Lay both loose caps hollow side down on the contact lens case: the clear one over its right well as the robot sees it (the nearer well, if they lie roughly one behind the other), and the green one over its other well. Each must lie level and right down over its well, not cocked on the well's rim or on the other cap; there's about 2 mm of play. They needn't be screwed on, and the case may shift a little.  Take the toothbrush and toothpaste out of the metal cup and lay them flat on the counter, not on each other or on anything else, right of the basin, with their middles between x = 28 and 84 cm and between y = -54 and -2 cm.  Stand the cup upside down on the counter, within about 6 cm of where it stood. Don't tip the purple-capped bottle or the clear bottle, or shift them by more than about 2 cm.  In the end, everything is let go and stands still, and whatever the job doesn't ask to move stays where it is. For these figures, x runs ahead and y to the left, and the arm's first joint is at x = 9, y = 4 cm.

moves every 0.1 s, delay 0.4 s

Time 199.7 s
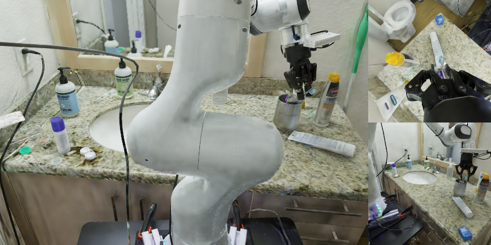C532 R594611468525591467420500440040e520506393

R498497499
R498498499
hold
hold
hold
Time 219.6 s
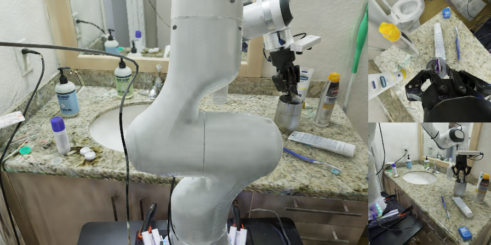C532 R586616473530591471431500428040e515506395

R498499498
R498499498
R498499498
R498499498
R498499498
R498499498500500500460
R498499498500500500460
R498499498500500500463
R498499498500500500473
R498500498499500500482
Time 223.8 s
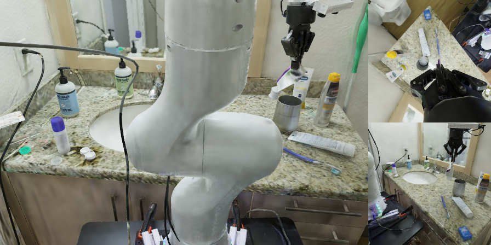C532 R574581452504600492423498437007e515493353

R484512478513507512493
R484518479514508514493
R486530482514508516493
R489538484514508516493
R495531491512506512493
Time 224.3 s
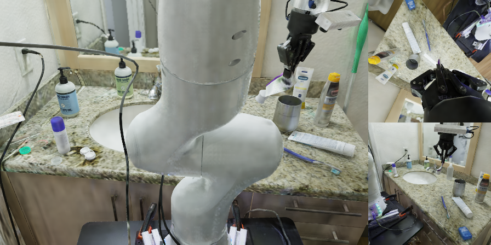C532 R566582441490599502419493441007e515494337

R497534494511505512493
R499536496510506512493
R502532498509505510493
R503536498508505511493
R503540499508506513493
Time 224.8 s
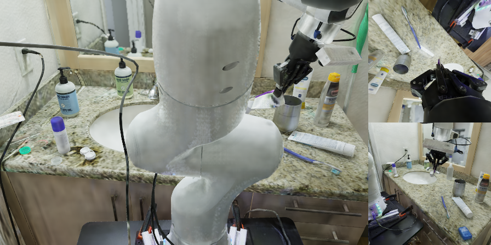C532 R559593433470594515417482448007e516496327

R505536500507505511493
R507541498506505511493
R508544497505505512493
R510540499504505509493
R511543496502505509493
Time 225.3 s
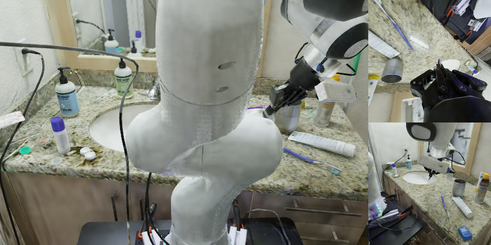C532 R554606429452584526419468451007e520496328

R512542495501504509493
R512538494501503507493
R517536494499501504493
R521532495498500501493e483509612
R523529497497499499493
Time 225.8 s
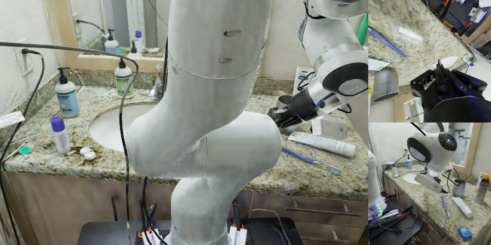C532 R549619427437570534424455453007e524495341

R524528496497499498493
R523522496497499497493
R522519497498499496493
R521515498499499496493
R519513500500500497493
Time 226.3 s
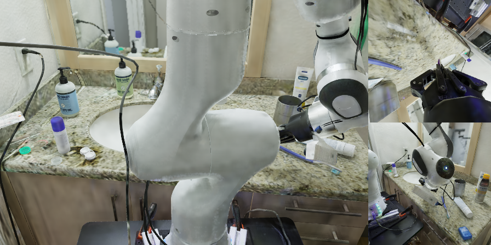C532 R548627425431562537428448454007e522495365

R519513500
R518514500
R518512499
R518509500
R518507500501500497493
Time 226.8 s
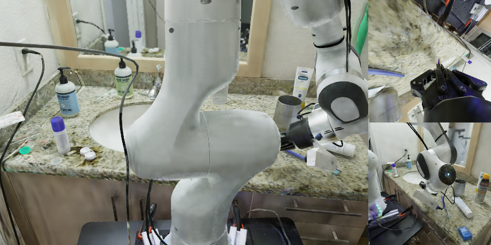C532 R548633424430563535429446455007e520499379

R518505501501500497493
R518505501501500497493
R518504501501500497493
R515504501
R510503500
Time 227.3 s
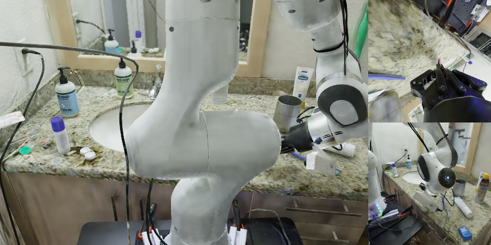C532 R548635424430562535429446455007e520500383

R505503500
hold
hold
hold
R499498500
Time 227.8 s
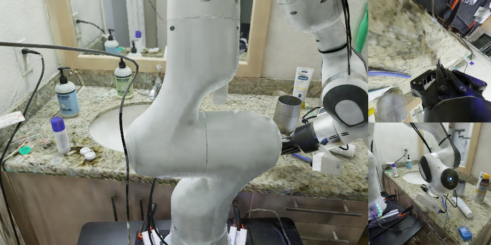C532 R553635424432564535428448454007e521502386

R499498500
R499498500
R499498500
R499498500
R499498500
R499498500
R499498500500501500540
R499497500500501500540
R499498500500501500540
R499498499500501500540
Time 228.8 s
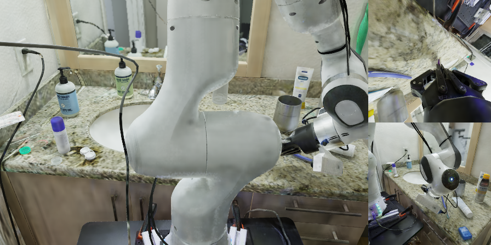C532 R553636424431564535428448454007e521503387

R502489497499501500532
R505479495499500500523
R508471493498500500514
R508465493498499500505
R505472496
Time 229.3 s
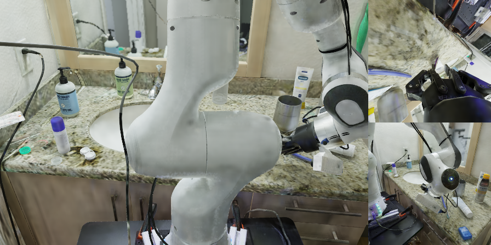C532 R553635425432564536428448454042e521502385

R503482499
R501492500
R500500499497498498500
R500504498496498498500
R500506497496498498500
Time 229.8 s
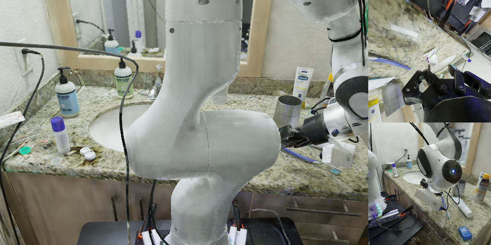C532 R556625423431562538428448455060e522498375

R501505497496498498500
R502504497497499498500
R502502498
R502501499
hold
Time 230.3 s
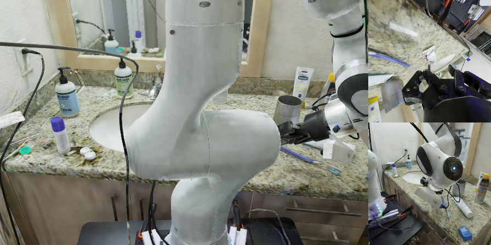C532 R556624423431563537428448454060e522497372

hold
hold
hold
R507484510504499497528
R513468520508498494528
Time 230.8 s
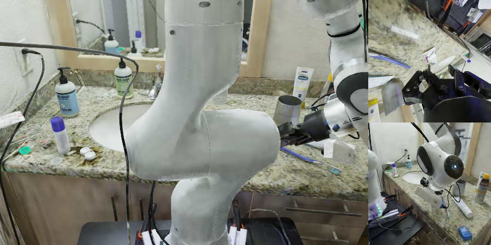C532 R556625422432564535427448455060e522496371

R519455530511498492525
R522445539515499492516
R523448541516499493507
R524456541515499493500
R518470532510498494500
R519483534508498493500
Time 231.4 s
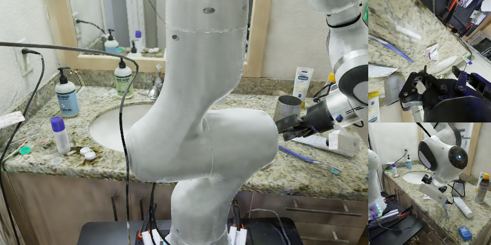C532 R560620427436568535425455451085e523495363

R522490538507498492500
R523495537507497492500
R527502538506496490500
R529506540505495489500
R527509537504495490500
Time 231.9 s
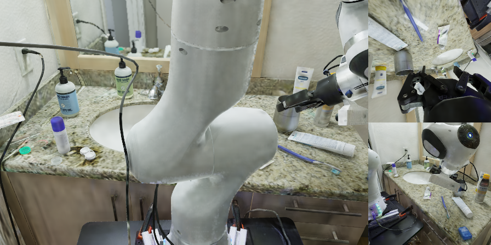C532 R569605441441566547422470445089e524495355

R527514538504494490500
R526516537505494491500
R525516535505494492500
R518514525504495495500
R514514522504495496500e506518534
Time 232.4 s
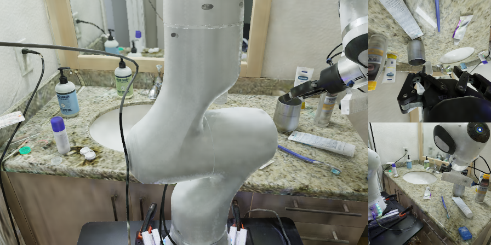C532 R577605454449569551420483442089e520497373

R512513521505496497500e507516528
R511511521505496497500
R511511519505497498500
R509511518505497498500
R508511516505497498500
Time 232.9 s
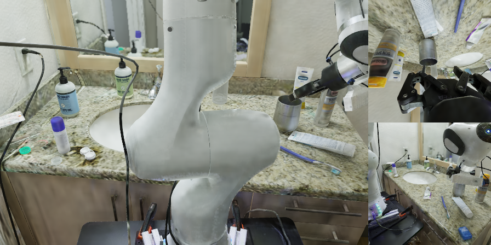C532 R583608462453572552421491440089e519502386

R507511515504497498500
R507510515504497498500
R507510516504497498500
R506510514504497499500
R504509512504497499500
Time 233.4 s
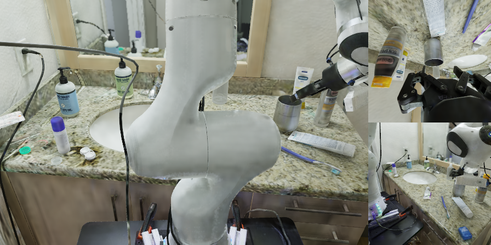C532 R587610466455572553421496438089e520504390

R503509510503498500500
R502507509503498500500
R501507508503498501500
R501506508503498501500
R501506506503498501500
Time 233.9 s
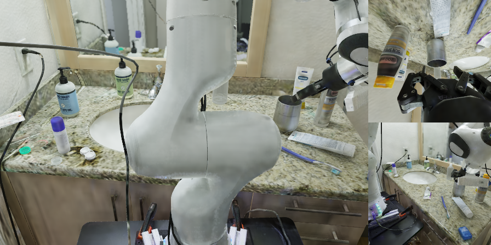C532 R588611468456572553422498438089e520506393

R500505504
R500502502
hold
R499498501
R499497500
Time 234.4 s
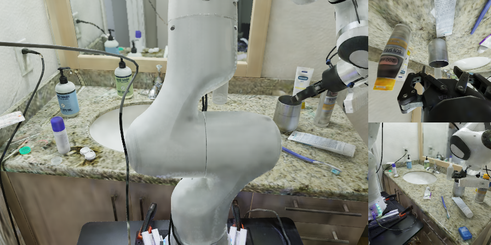C532 R589613470455571554422499437089e521507394

R499498500
R499498499
R499498499
R499498499
R499498499
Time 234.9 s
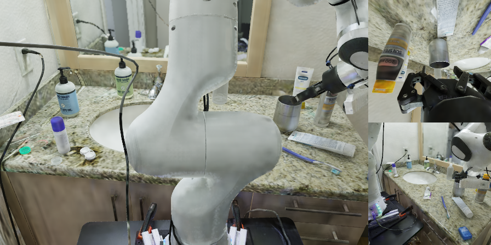C532 R589614470454570554423499436089e521508396

R499498499
R494506502
R489514505
R485521508
R485526508
R490524505
R494524505498501497500
R497521505498501497500
R497519505498501496500
R499517504499501496500
R499516504499501496500
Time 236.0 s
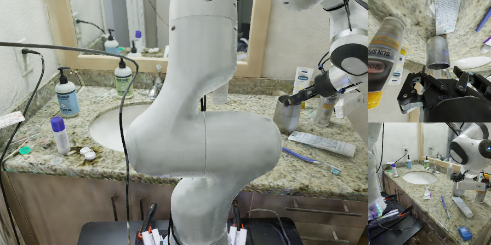C532 R584618473452568555424498435089e521509397

R499516503499501497500
R498517503498501497500
R498518504498501497500
R499517503498501497500
R500515502498501496500
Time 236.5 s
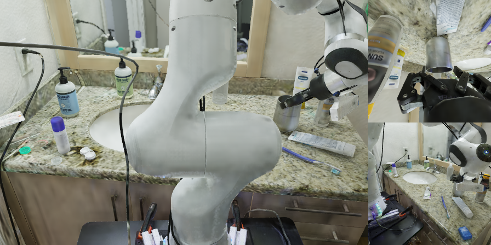C532 R582621475452568555424498435089e521510399

R502512500498501496500
R502510500499501496500
R502509500499501496500
R502509500499501497500
R500509500499501497500
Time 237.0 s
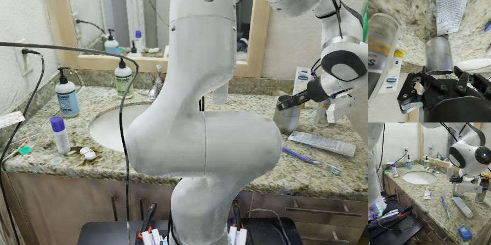C532 R581623476452568555424498435089e520512401

R499507500
R499504499
hold
hold
R501498499
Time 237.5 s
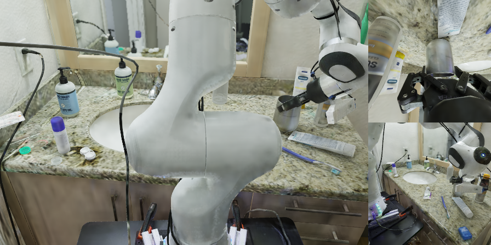C532 R581625476454570555423500436089e520512401

R501498499
R501498499
R501498499
R501498500
hold
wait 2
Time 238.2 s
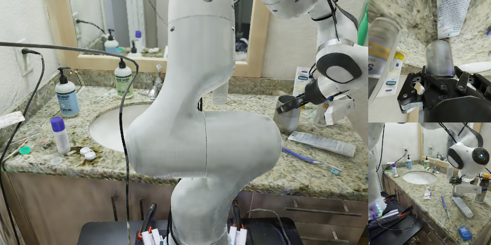C532 R581626476455571554423500436089e519512401

R499499500500500501460
R499499500500500501460
R499499500500500501460
R499499500500500501460
R499499500500500501460
R499499500500500501460
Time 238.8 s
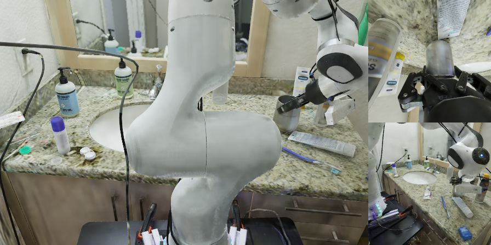C532 R582626476455571555423500436083e519512401

hold
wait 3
R498491500498499499490
R497484499496499498490
R494481498493498495490
R491480497489497492490
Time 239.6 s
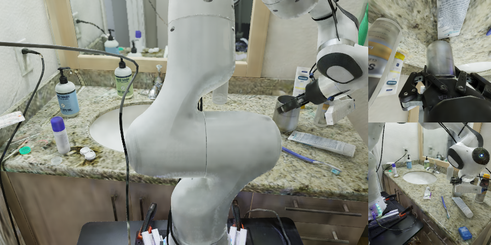C532 R581626476455570555423500436081e519511401

R488485496485496487490
R485491495483495484490
R483496494482495482490
R482499493481495481490
R483500491481495480490
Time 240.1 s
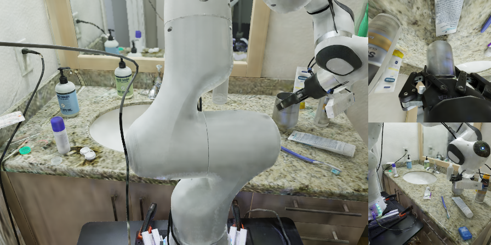C532 R580622476456575549425499434081e516510399

R485499491482495480490
R487498492483494479490e472492486
R489498492483494478490e471494488
R489497493484494478490
R489496494485495478490
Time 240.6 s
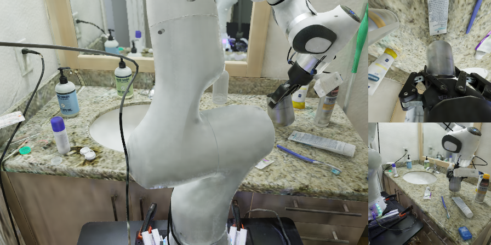C532 R572621474470592527430498429081e505506395

R492497495485494477490
R495499496485494475490
R499502497485494473490
R501504498485494472490
R504506499485493471490
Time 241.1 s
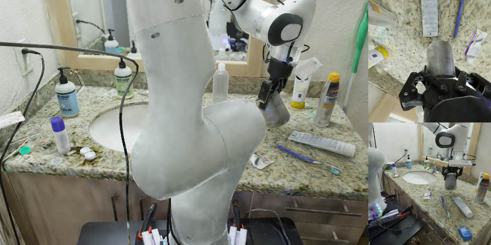C532 R563622470492600502436496423081e491506393

R507507499485493470490
R509507500485492469490
R509508502486492469490
R508509504487492470490e452546513
R507509506487491470490e455549511
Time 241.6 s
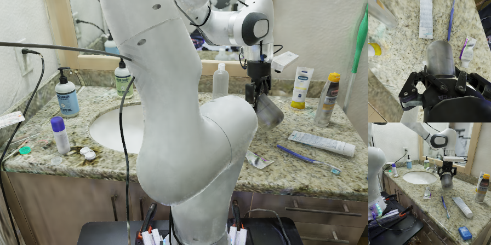C532 R558625468516597483442496419081e476513395

R507508508488491471490
R506508510490492473490
R507503512494493479490
R508502513496494483490
R508501513497495486490
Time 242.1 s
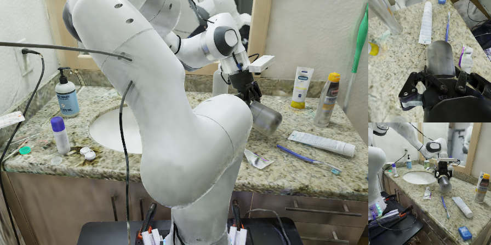C532 R556631464545584469448496415081e460526399

R508501513498496488490
R506500513499496491490
R505501513500496492490
R505502513500497493490
R505503513501497494490
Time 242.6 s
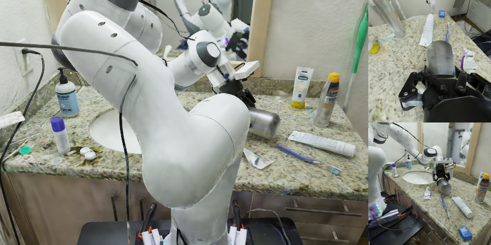C532 R556635464559573465451497413081e452537400

R505504514501497494490
R505502514501497495490
R504502513501497495490
R504502513501497496490
R504501513502497496490
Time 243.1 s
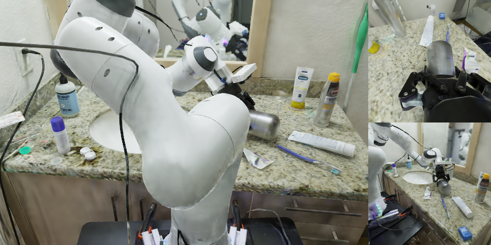C532 R556637464561570464451498413081e450540400

R504501513502497496490
R504501513502497496490
R503501511501498497490
R503501508
R503500505
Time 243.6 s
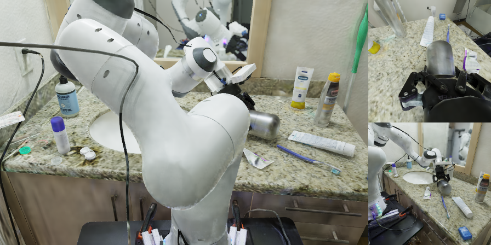C532 R557637464562570464452498413081e450541401

R502500502
hold
hold
hold
hold
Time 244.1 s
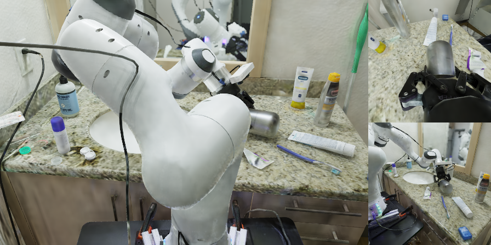C532 R558637467565568466453501412081e450542401

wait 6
R499500499500500500514
R499500499500500500508
R499500499500500500508
hold
hold
hold
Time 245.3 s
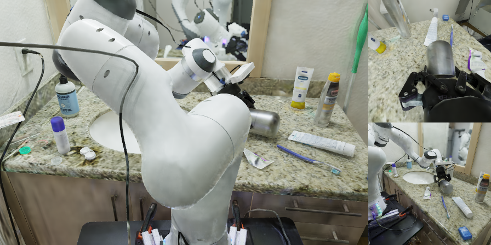C532 R558637467565568466453501412083e451542402

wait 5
R496494501501500502500
R492488504502500503500
R491486504504500508500
R489486503506500512500
R492490499508500519500
R495494496510499525500
R498498495513499529500
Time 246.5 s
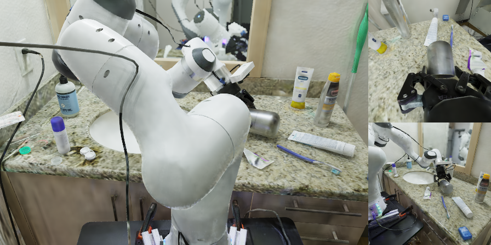C532 R557636468565568467453502412089e451541401

R500501495514499531500
R500501497515499533500
R499501498516498533500e573435482
R498499500517498533500e577439478
R497498502518498533500
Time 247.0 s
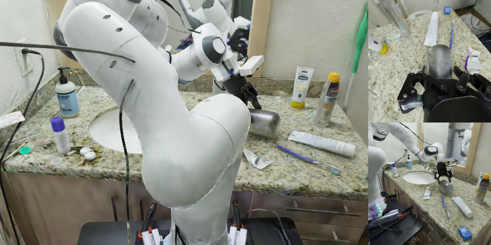C532 R558632467553581473453502412089e457529399

R495498504519498532500
R495498505519498532500
R496498506519497531500
R497497507519497530500
R498496506519498529500
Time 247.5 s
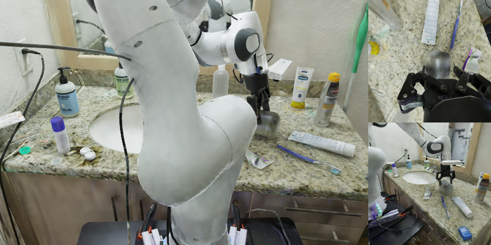C532 R563632464523596486451499413089e478512395

R498496506518498528500
R499495506518498528500
R501494508518497527500
R504494508518497526500
R506495508518497526500
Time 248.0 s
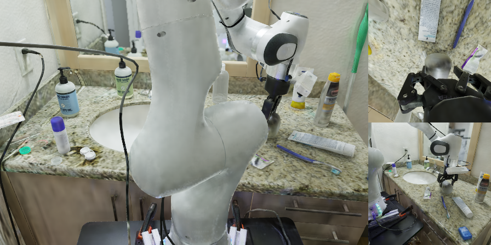C532 R565633462489599504451498413089e500503390

R508498509517497524500
R509502510516497522500
R506507512513497518500
R503511514511497515500e528525526
R499513516509497510500e521520520
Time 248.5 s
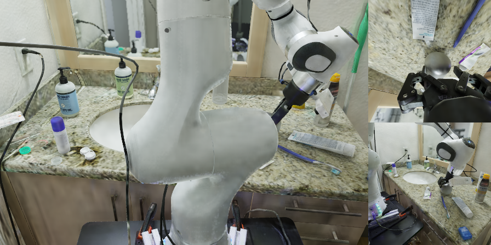C532 R565631459454585523451497413089e514504392

R497512517507498506500
R496510517506498504500
R496507516506498503500
R497505515506498502500
R500503513506499502500
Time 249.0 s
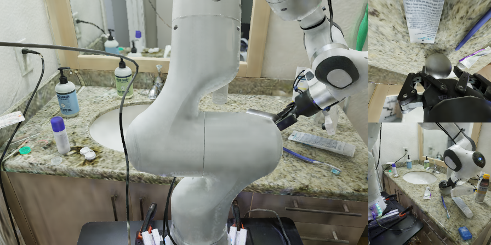C532 R566634459439574530452496412089e522509397

R502501511506499502500
R503501511506499502500
R503500510506499502500
R503500510505499502500
R503501508504499501500
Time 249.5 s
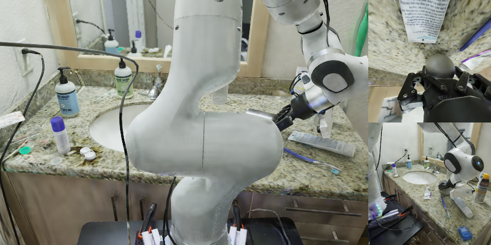C532 R564636461438573530453496412089e522511399

R503502506
R501502504
hold
hold
hold
